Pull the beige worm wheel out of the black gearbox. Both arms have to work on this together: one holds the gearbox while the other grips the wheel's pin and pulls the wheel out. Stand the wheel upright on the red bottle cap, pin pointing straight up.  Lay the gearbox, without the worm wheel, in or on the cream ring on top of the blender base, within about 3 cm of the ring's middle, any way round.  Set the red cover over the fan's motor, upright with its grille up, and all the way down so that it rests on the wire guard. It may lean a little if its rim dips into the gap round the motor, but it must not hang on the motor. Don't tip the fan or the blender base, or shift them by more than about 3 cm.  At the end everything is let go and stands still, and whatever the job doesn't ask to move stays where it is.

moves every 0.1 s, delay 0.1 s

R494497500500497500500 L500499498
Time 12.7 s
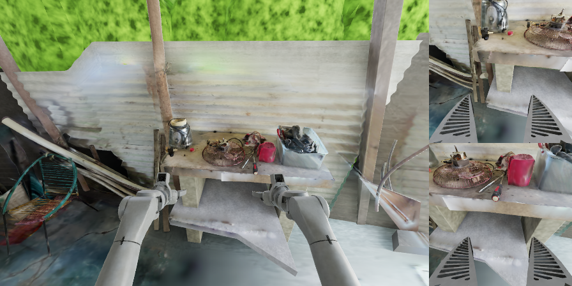C530 R565664409501566575600498501119e553603262 L447663409496564577600503502119e437603262 E500530

R487494499500495500500 L500497496
R472485498499488500500 L501494491502499500495
R459478498498482500500 L501492486502499500495
R454471499498478499500 L502489480503499500491
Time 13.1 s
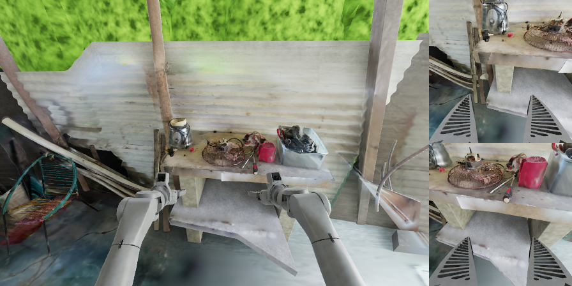C530 R554659408488567573599499516119e557603264 L447660407496562578600503503114e437604258 E500530

R450468499499477498500 L502486476504499500494
R450466500499476498500 L503484471504498500489
R449466500499476499500 L502482469505498500492
R452464501499477499500 L503483470505499500489
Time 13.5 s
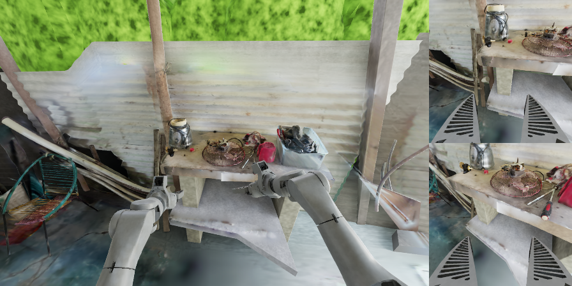C530 R531647406465569563587499549119e568600273 L449653397495557582600502505099e439605246 E500530

R451465501499476498500 L501484471504498500494
R454467502499477498500 L501486476503498500492
R457466504500479499500 L502488479503499500500
R463469505500482500500 L501491484503499501495
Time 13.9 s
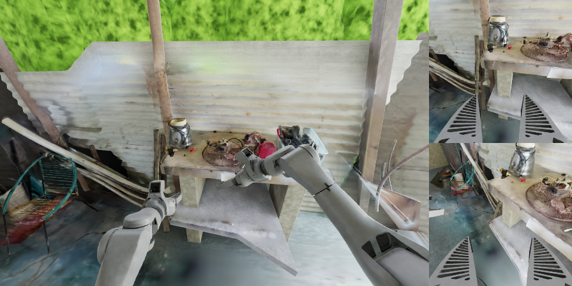C530 R509636404447571546566501575119e575592288 L450647388494553585600502507087e441605234 E500530

R469474505500485500500 L500493486
R481482506501491499500 L500495491
R488487504501494499500 L499497494501500500500
R493494501500497500500 L499500496
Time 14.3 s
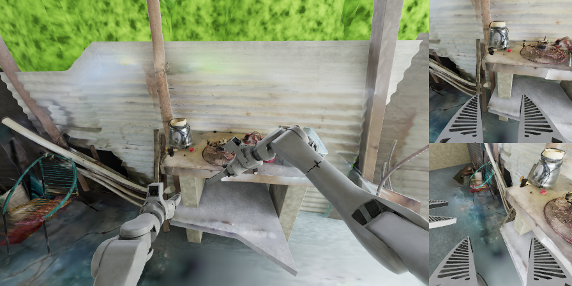C530 R499629405441572537554500584119e575586297 L450644384493551586600502507086e441604229 E500530

R498497502
hold
hold
R498499500
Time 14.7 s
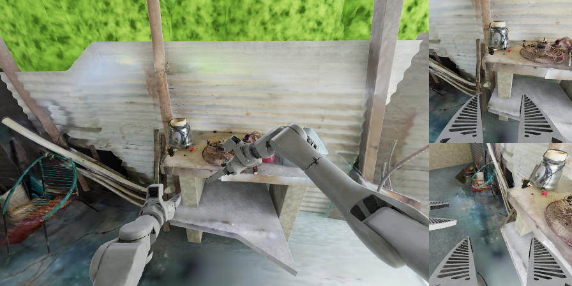C530 R499629406441572537553500585119e575585298 L450644384493551586600502507086e441604228 E500530

R498499500
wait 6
B505501500
B510503500
B514504500
B518505500
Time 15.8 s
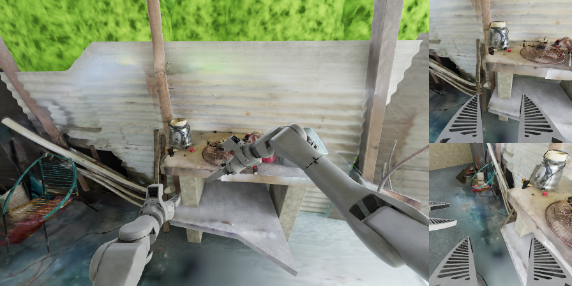C531 R500631405441571537553500585119e576587297 L451647383493550586600502507086e442607227 E500530

B520506500
B520506500
B521506500
B521506500
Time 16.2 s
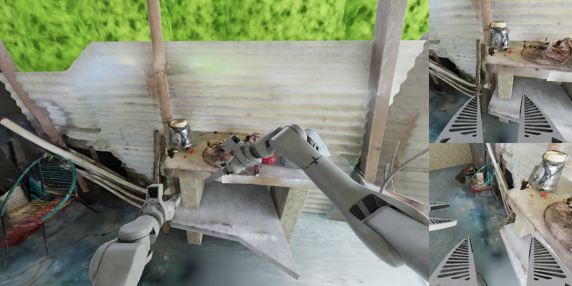C530 R495628409440571537553500585119e572584302 L446644387492550586600502508086e438604231 E500530

B521506500
B521506500
B521507500
B521507500
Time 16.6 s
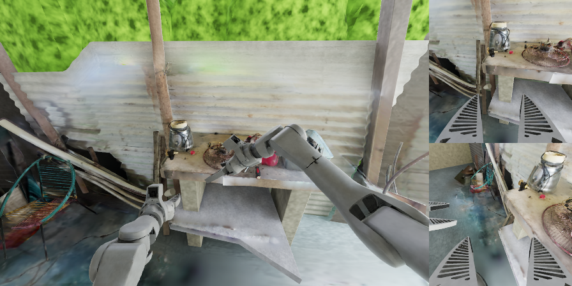C531 R501629404440571537553500585119e578585297 L452645382492550586600502508086e444605226 E500530

B520507500
B520506500
B520506500
B521506500
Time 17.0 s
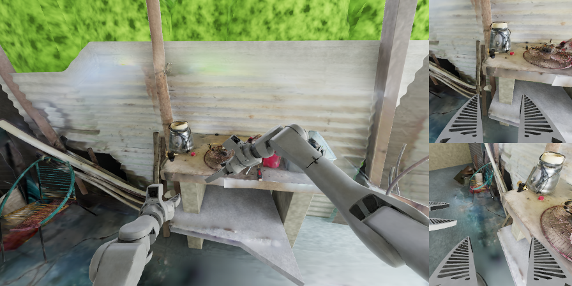C530 R499631408441571537553500585119e575587300 L450647386493550586600502507086e441607230 E500530

B521506500
B521507500
B521507500
B521507500
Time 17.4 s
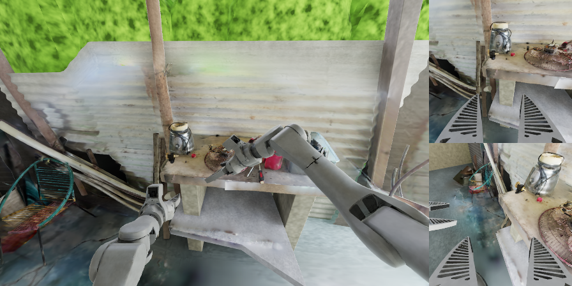C530 R500631402440571537553501585119e576587295 L450647380493550586600502507086e442607224 E500530

B521506500
B521506500
B521506500
B521506500
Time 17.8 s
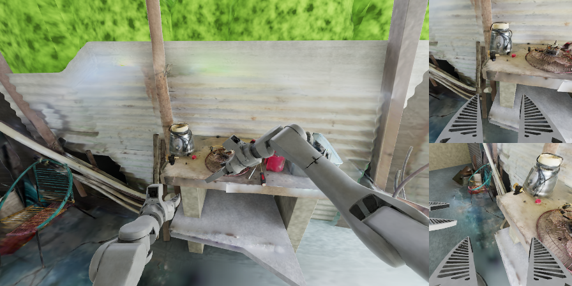C530 R497630406441571537554501584119e573586298 L448646384493550586600502506086e438606228 E500530

B521507500
B520507500
B520507500
B520506500
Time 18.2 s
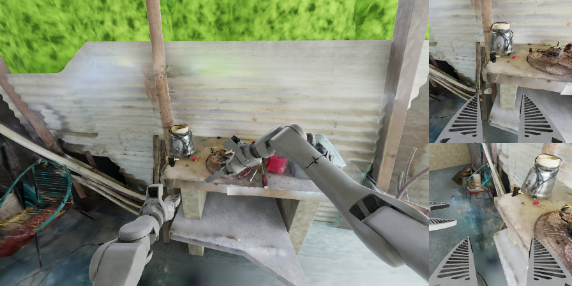C530 R500628408441571537554501584119e575584300 L450644386493550586600502506086e441604231 E500530

B521506500
B521506500
B521506500
B521507500
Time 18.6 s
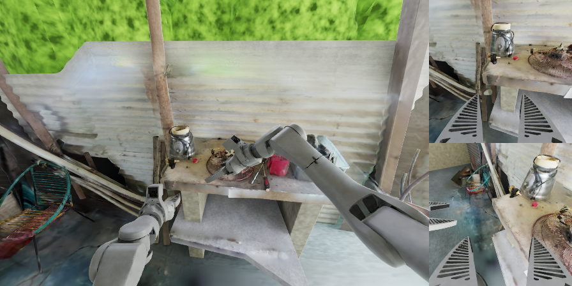C530 R500626407441571537553501585119e576582300 L451642385493550586600502507086e442602230 E500530

B521507500
B521507500
B521506500
B521506500
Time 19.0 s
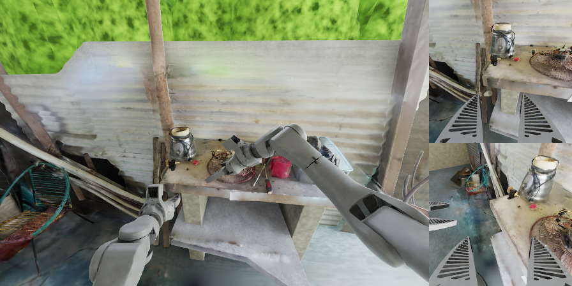C529 R499626408441571537553501585119e575582300 L450642385493550586600502507086e441602230 E500530

B521506500
B520506500
B520507500
B520507500
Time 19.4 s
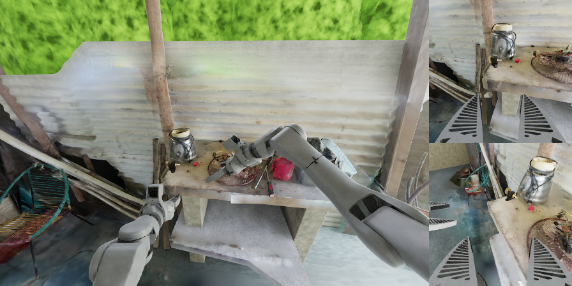C530 R499630406440571537553501585119e576586299 L450645384492550586600502508086e442605228 E500530

B521507500
B521506500
B521506500
B521506500
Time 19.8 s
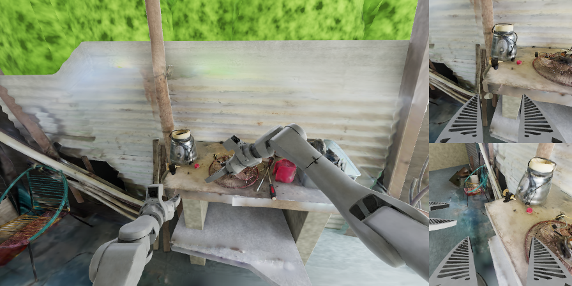C530 R500628409440571535551501586119e579584303 L451643386491550586600502510086e447603230 E500530

B521506500
B521507500
B521507500
B521507500
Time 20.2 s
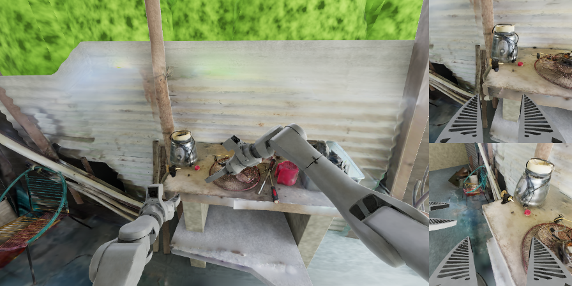C530 R499629407441571538554501584119e574585299 L449645386494550586600502506086e439605230 E500530

B520506500
B520506500
B520506500
B521506500
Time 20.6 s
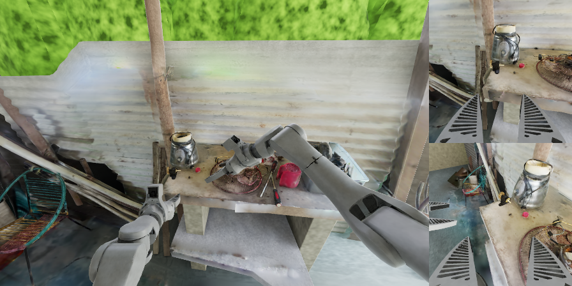C530 R499628406441571537554501584119e574584298 L449644385494550586600502506086e439604229 E500530

B521507500
B521507500
B521507500
B521506500
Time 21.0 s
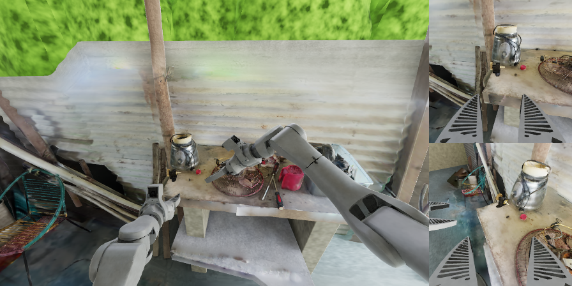C530 R500629408440571536553501585119e577585301 L451645385492550586600502508086e443604229 E500530

B521506500
B521506500
B521506500
B521507500
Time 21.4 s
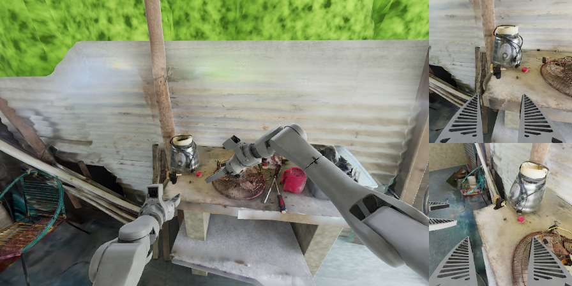C530 R502630409440571536553501585119e579586302 L453646387492550586600502508086e446606231 E500530

B521507500
B520507500
B520506500
B520506500
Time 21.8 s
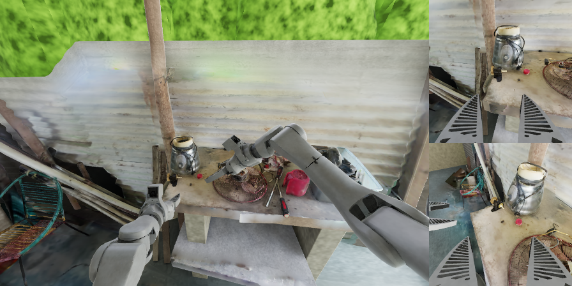C530 R499629406440571537553501585119e575585299 L450645384493550586600502507086e442605228 E500530

B521506500
B521506500
B521507500
B521507500
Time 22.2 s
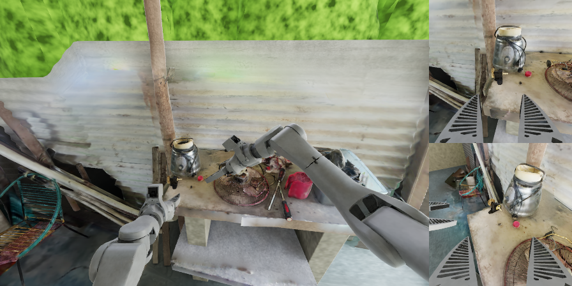C530 R499629406440571537553501585119e575585299 L450645384492550586600502508086e442605228 E500530

B521507500
B521506500
B521506500
B521506500
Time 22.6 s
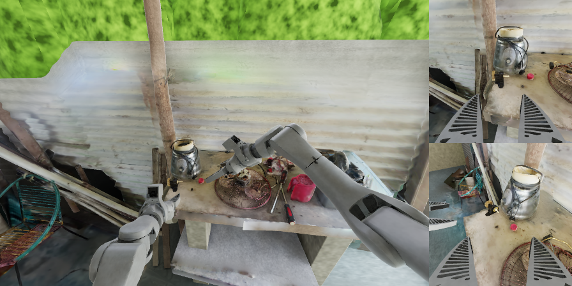C530 R498628410440571537553501585119e575584303 L449644388492550586600502508086e441604232 E500530

B521506500
B520507500
B520507500
B520507500
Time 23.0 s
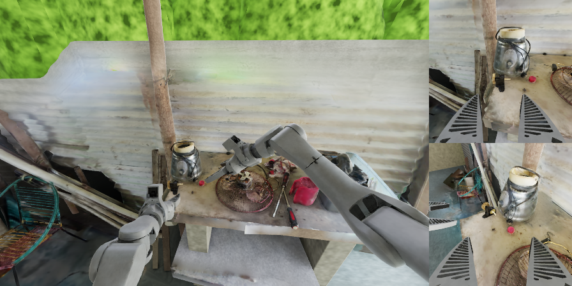C530 R500629405441571537553501585119e576585297 L451645382493550586600502507086e442605227 E500530

B521506500
B521506500
B521506500
B521506500
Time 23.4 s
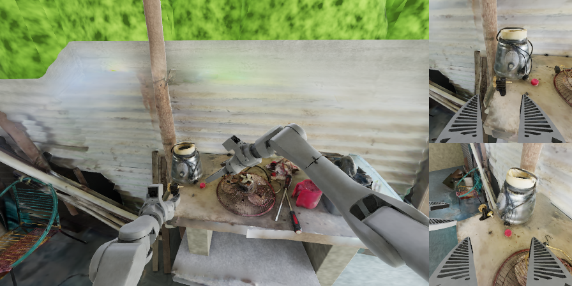C530 R500628407441571537553501585119e576584299 L450644384493550586600502507086e442604229 E500530

B521506500
B521507500
B516505500
B511504500
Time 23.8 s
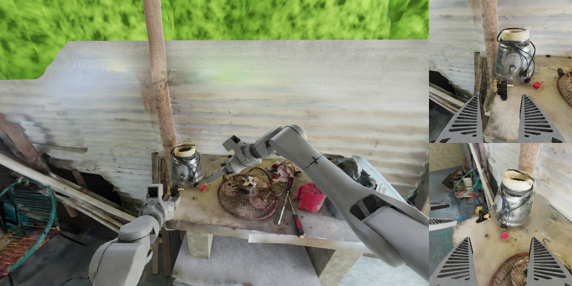C531 R501631405440571536552501585119e578587298 L451647382492550586600502508086e445606226 E500530

B506503500
hold
hold
hold
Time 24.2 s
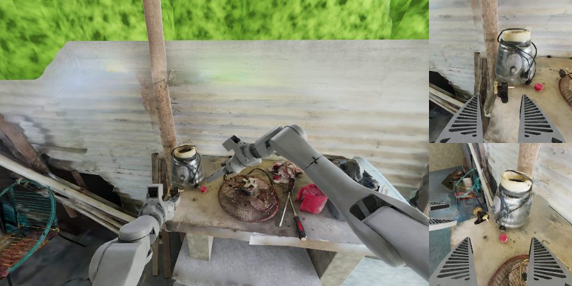C529 R500627406441571537553501585119e576583298 L451643384493550586600502507086e442603229 E500530

L500503504
L500507508
L499515518502500500500
L498521527503501500500
L499527534503501500500
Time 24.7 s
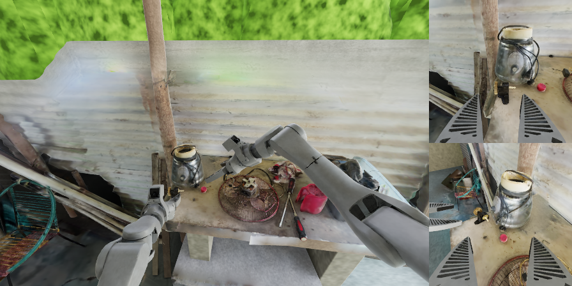C529 R500627406440571537553501585119e576583298 L450649389493549587600502507085e442604233 E500530

L499528538504501500500
L500522534503501499500
L499514529
L500507521
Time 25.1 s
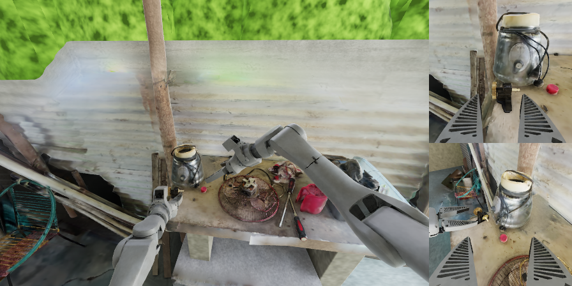C529 R500627406440571537553501585119e576583298 L449659402494546588600502506085e441605242 E500530

L501503514
L501501507
L501499504
L501499502
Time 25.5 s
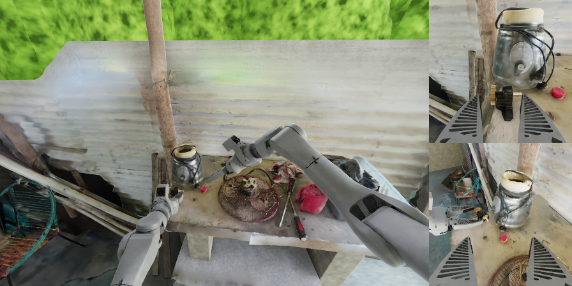C529 R500627406440571537553501585119e576583298 L449660405494546589600502506085e440605246 E500530

hold
hold
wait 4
L500500500500500500460
L500500500500500500460
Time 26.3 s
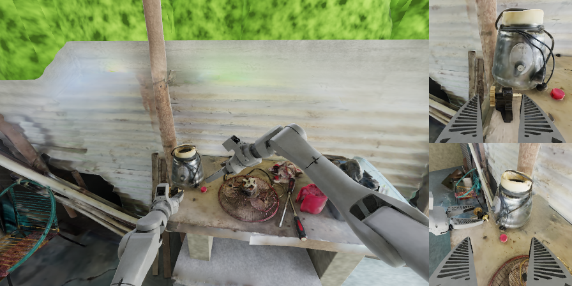C529 R500627406440571537553501585119e576583298 L449660405494546589600502506066e440605246 E500530

L500500500500500500460
L500500500500500500460
L500500500500500500460
L500500500500500500460
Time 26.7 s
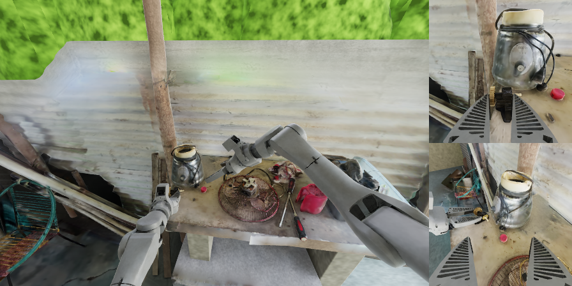C529 R500627406440571537553501585119e576583298 L449660405494546589600502506046e440605246 E500530

hold
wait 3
L500494496
L500488492
L504487490499502492490
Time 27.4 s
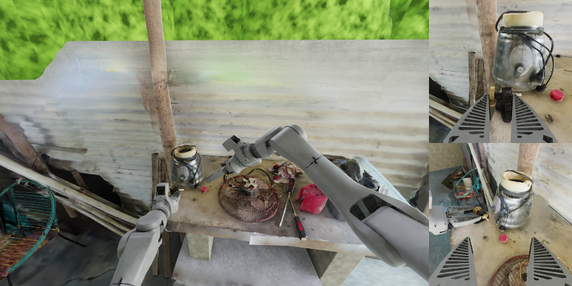C529 R500627406440571537553501585119e576583298 L449657405494545589600502506046e440605245 E500530

L508489490497503484490
L508490492497504478490
L512491494497505474490
L512492495496505473490
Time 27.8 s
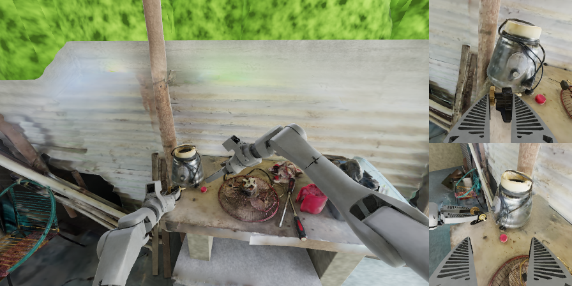C529 R500627406440571537553501585119e576583298 L453654401513548587596472501046e439604244 E500530

L514491497496505473490
L514492497496506473490
L514492497496506472490
L513492498496505472490
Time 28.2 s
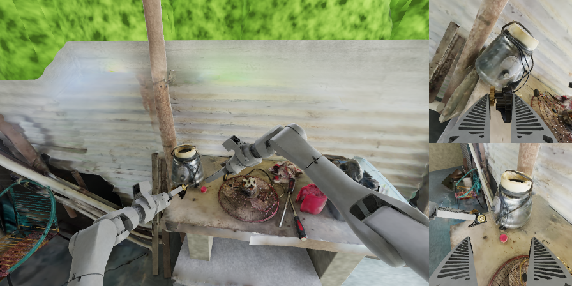C529 R500627406440571537553501585119e576583298 L458649399538542582577436497046e436604248 E500530

L513493498496505473490
L513493498496506472490
L512492497496506472490
R499500499 L510492498496505473490
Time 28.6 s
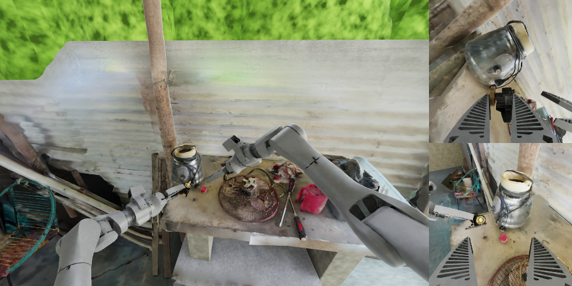C529 R500627406440571537553501585119e576583298 L464646397559526577545411496046e430601257 E500530

R497499499 L510492498496505473490
R486496495500500500475 L508493498497504476490
R476492492500500500475 L506494499497504480490
R469490489501500500464 L505495500498503486490
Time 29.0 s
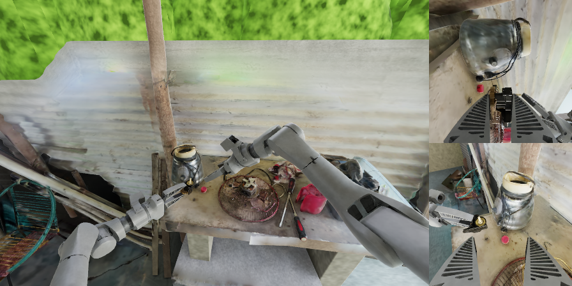C529 R495626404440571536553501585091e573584299 L468643395570507571511401499046e423597267 E500530

R467489490501500500477 L501496502499501491490
R466489489500499500465 L501499501499501495490
R468490489500500500478 Le493494506
R476490493501500500480
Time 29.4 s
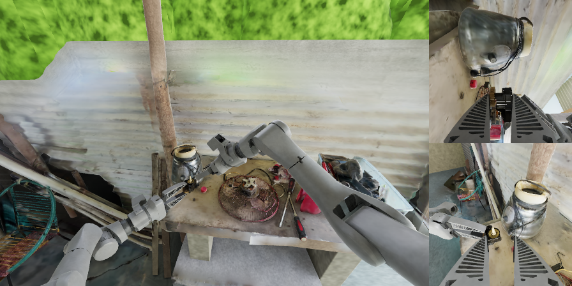C529 R482622400440571537553500585040e567584299 L469641396571501570501400500046e419593273 E500530

R483494494500500500493 L498501500
R493497498
R498498500
hold
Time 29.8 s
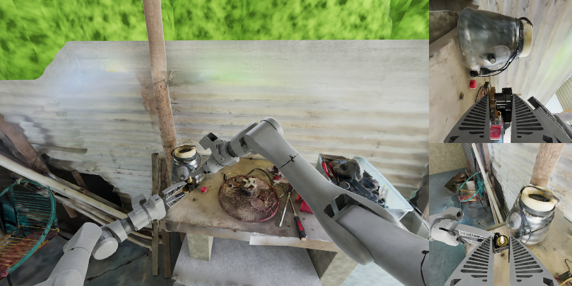C529 R478621398440571537553501585032e563584299 L468641396571501570501400500046e418593273 E500530

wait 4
R497506502
R494512504
R489521508
R486528510
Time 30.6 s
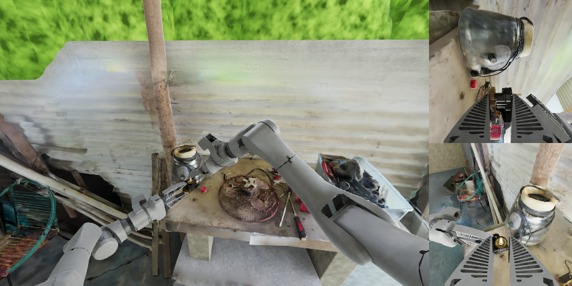C529 R476624401440571537553500585032e561584299 L468641396571501570502400500046e418593273 E500530

R488523506
R491514503
R496507501
R499504500
